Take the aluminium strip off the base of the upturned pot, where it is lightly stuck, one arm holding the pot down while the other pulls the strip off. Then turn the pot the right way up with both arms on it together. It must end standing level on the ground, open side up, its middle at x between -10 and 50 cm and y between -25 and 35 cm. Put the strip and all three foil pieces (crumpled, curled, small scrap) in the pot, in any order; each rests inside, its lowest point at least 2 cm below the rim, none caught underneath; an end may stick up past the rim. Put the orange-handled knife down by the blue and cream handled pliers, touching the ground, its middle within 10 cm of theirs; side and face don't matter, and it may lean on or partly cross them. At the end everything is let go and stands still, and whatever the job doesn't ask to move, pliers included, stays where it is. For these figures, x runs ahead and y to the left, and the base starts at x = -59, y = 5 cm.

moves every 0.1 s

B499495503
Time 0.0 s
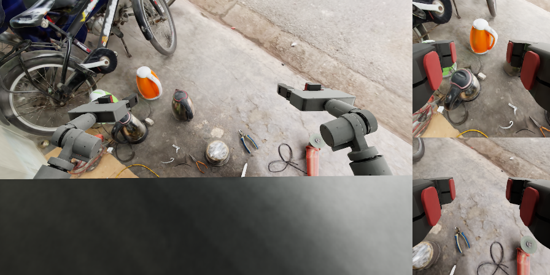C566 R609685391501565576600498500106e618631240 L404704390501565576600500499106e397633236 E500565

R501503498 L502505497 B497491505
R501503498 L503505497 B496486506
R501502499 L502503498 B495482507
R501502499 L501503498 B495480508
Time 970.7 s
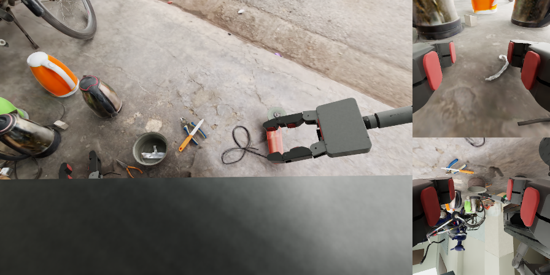C566 R562672323415553500500499400106e669575266 L350728320455534582589508546106e388626206 E500565

L494500498
L495499498
L496500499
L496500498
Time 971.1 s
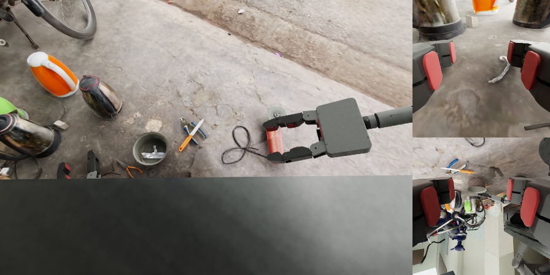C566 R562672323415553500500499400106e669575266 L348727320455534582589507546106e387626206 E500565

L495500498
L496500499
L497499499
L497499499
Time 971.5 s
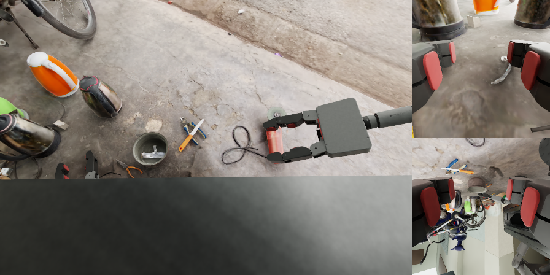C566 R562672323415553500500499400106e669575266 L346727319455534582589507546106e386625206 E500565

L496500498
L496500498
L497500499
L497500499
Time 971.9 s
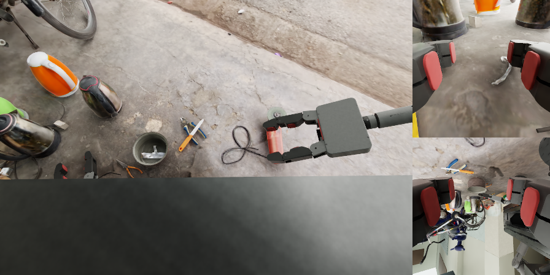C566 R562672323415553500500499400106e669575266 L345727319455534582589507546106e386625206 E500565

L497500498
L497500498
L497500498
L497500499
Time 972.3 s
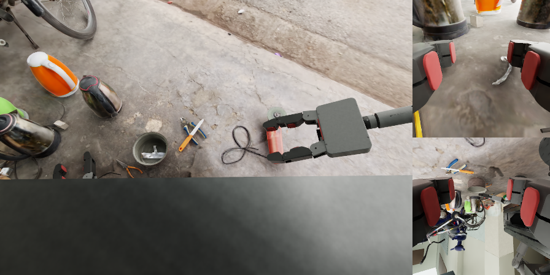C566 R562672323415553500500499400106e669575266 L344728318455534582589507546106e385625206 E500565

L498499499
hold
hold
hold
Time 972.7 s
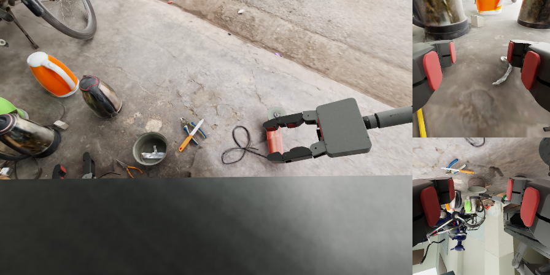C566 R562672323415553500500499400106e669575266 L343728318455534582589507546106e384625205 E500565

hold
L503497501
L505494501
L508492498499506499500
L510491496499513497500
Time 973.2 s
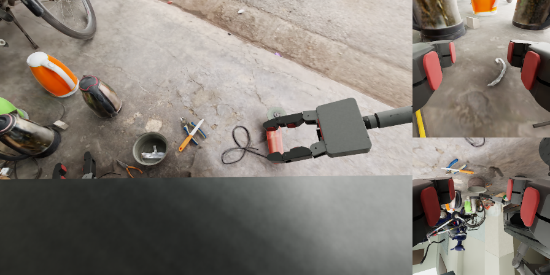C566 R562672323415553500500499400106e669575266 L346725318460535585591506540106e381622202 E500565

L511494493499515497500
L512498491499514498500
L508499494499509499500
L509499495499509499500
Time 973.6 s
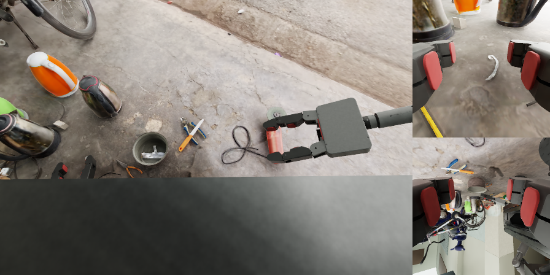C566 R562672323415553500500499400106e669575266 L350724315476537590597504524106e369616198 E500565

L511499493499512498500
L508498495499510498500
L508499494499510499500
L511500493499512498500
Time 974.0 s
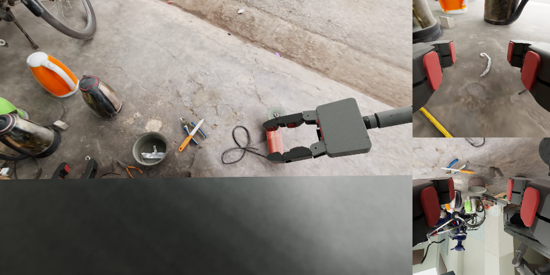C566 R562672323415553500500499400106e669575266 L354723313491539592600502509106e361613200 E500565

L510499495499509498500
L508499495500509499500
L511499493500512498500
L510499495499510498500
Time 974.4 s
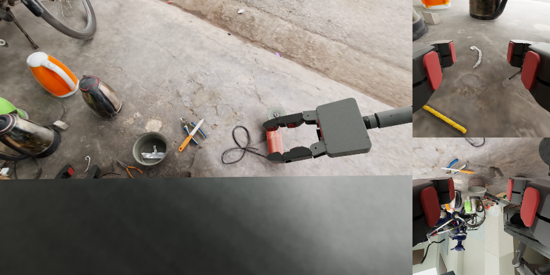C566 R562672323415553500500499400106e669575266 L358724308506541591600499494106e355611204 E500565

L509499495499510499500
L511499494499512498500
L509499495499509498500
L509500496500509499500
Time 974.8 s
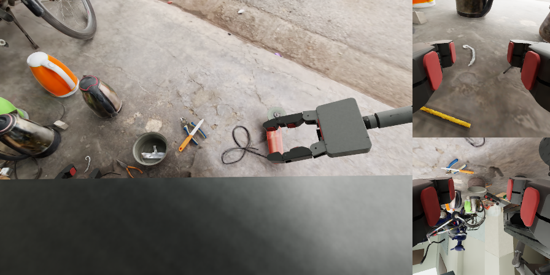C566 R562672323415553500500499400106e669575266 L361724307519541589598497480106e352611209 E500565

L510502494500510498500
L508505498500507499500
L506507502
L508506501
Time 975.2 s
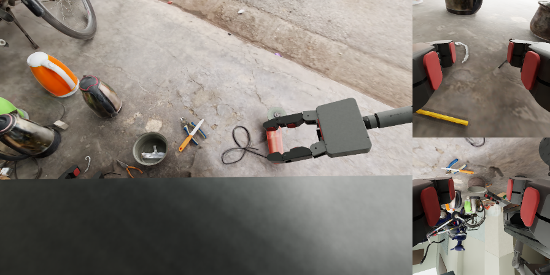C566 R562672323415553500500499400106e669575266 L363727305526541587596496473106e356616216 E500565

L511503499
L511501497
L510501497
L508501500500494500500
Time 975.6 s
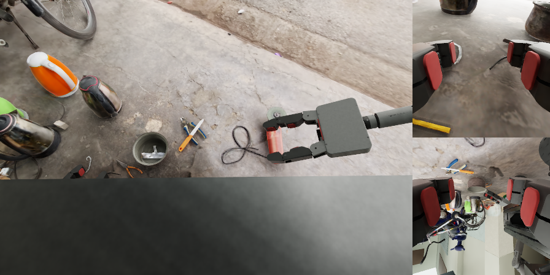C566 R562672323415553500500499400106e669575266 L368727306526540588596496474106e357616213 E500565

L507500503500489499500
L506501504499488499500
L505501504499488500500
L503501504499488500500
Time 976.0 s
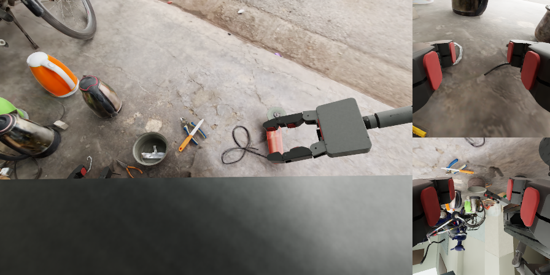C566 R562672323415553500500499400106e669575266 L371727309511540591599495490106e359613204 E500565

L503501504499488499500
L503501505500488499500
L503501505500488500500
L503500504500493500500
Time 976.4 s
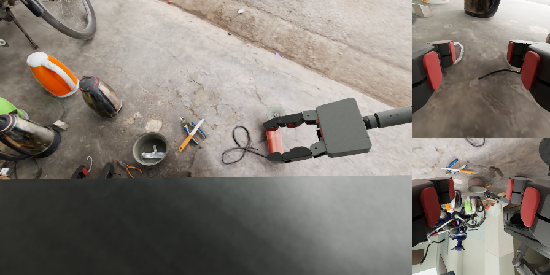C566 R562672323415553500500499400106e669575266 L372727311496540591600495506106e367615198 E500565

L502500503500494500500
L501500505500492500500
L500500505500492500500
L502500504500493499500
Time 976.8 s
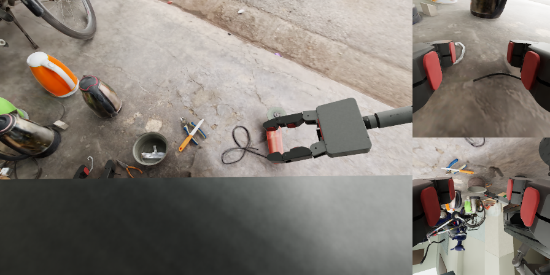C566 R562672323415553500500499400106e669575266 L373727312487541590599495516106e373617195 E500565

L501500504500493499500
L501500504500493500500
L501500503500494500500
L501500503500495499500
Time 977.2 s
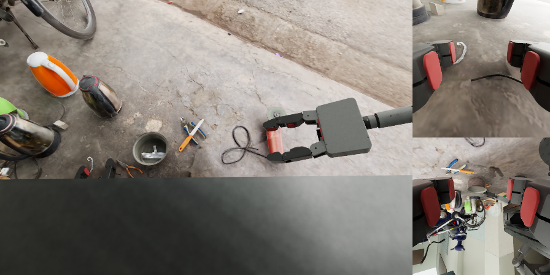C566 R562672323415553500500499400106e669575266 L373727313479541589597496524106e380618194 E500565

L501500503500495499500
L501500503500494500500
L502500504500494500500
L501500503500496499500
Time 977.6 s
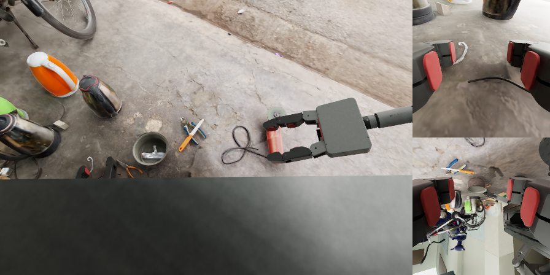C566 R562672323415553500500499400106e669575266 L373727314472541587595497532106e386620194 E500565

L500500502500496499500
L501500503500495500500
L501500504500494500500
L500500504500494499500
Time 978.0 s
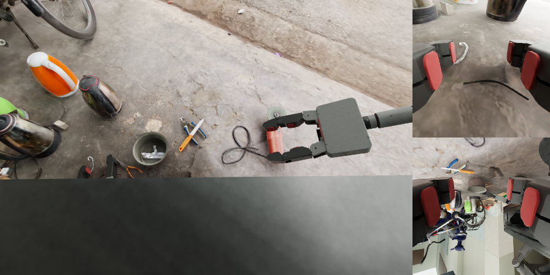C566 R562672323415553500500499400106e669575266 L373727316467541585592496538106e390621195 E500565

L501500503500496499500
hold
hold
hold
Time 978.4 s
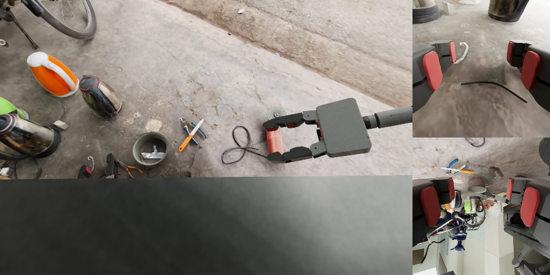C566 R562672323415553500500499400106e669575266 L373727316465541584591496540106e393622195 E500565

hold
L497497498
L494495497
L493493498
L492491498
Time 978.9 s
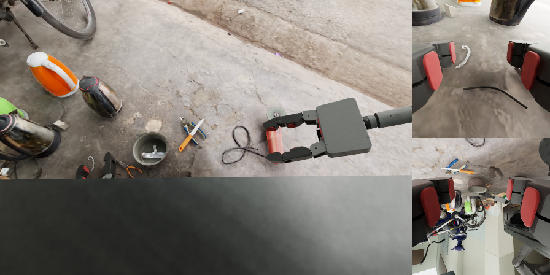C566 R562672323415553500500499400106e669575266 L371724317465541584591494541106e391621194 E500565

L493495504501501501500
L493499510501501502500
L493500513501501502500
L493499514501502502500
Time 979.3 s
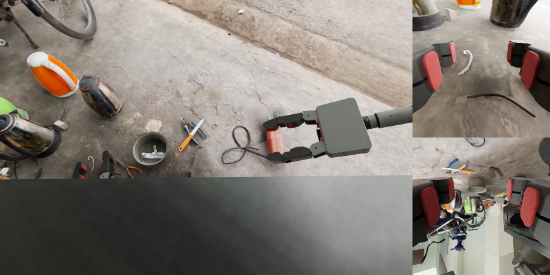C566 R562672323415553500500499400106e669575266 L369724320465539585592496539106e389621195 E500565

L493499511501502502500
L493500510501502502500
L493500512501502502500
L493499514501502502500
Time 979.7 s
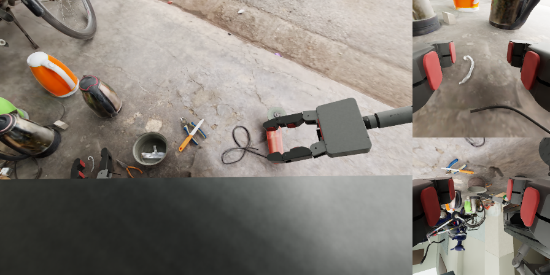C566 R562672323415553500500499400106e669575266 L366724324467538586593498537106e387623199 E500565

L493500514501502502500
L493500512
L494499512501501502500
L493499512501502502500
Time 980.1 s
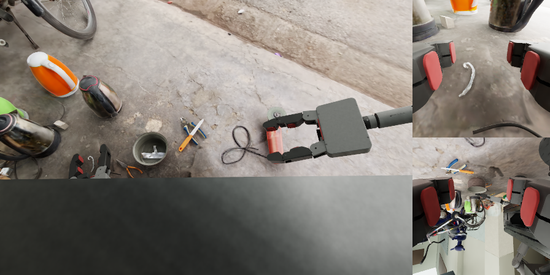C566 R562672323415553500500499400106e669575266 L363725329468536588594500535106e385624203 E500565

L493500513501502502500
L493500513502502502500
L494499512
L494498512501501502500
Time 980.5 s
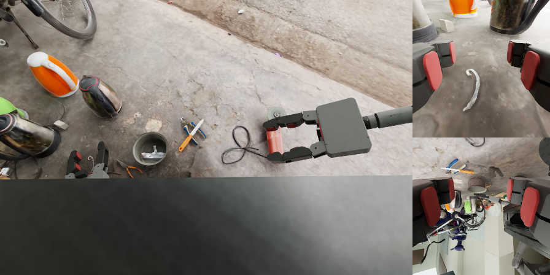C566 R562672323415553500500499400106e669575266 L359725334468534589594502533106e383625208 E500565

L494500511501501503500
L495500510
L495499510501502501500
L495499508
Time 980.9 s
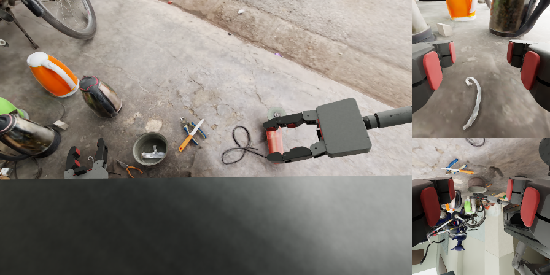C566 R562672323415553500500499400106e669575266 L357725338470532590595503531106e382627212 E500565

L495499507501501502500
L497500507
L498499506
L499501502500501500463
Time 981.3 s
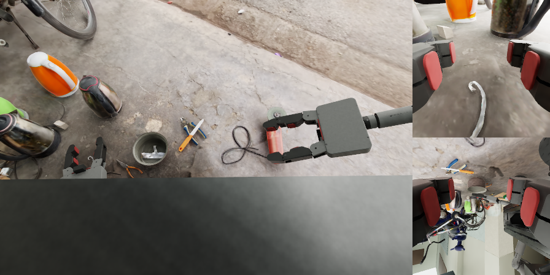C566 R562672323415553500500499400106e669575266 L355725340470531590595504531076e382627215 E500565

L500504500500501500463
L500504500500500501519
L500503501500500501463
L501503501500500500472
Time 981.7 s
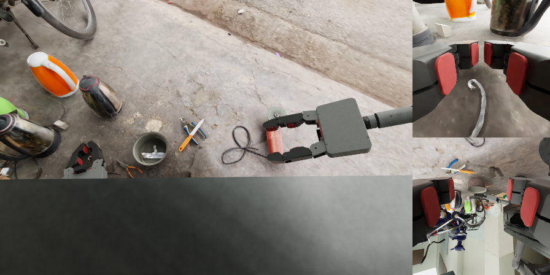C566 R562672323415553500500499400106e669575266 L355727340470531590595505530030e382628218 E500565

L500503500500500500519
L500503500
L500503500500500500520
L501502500
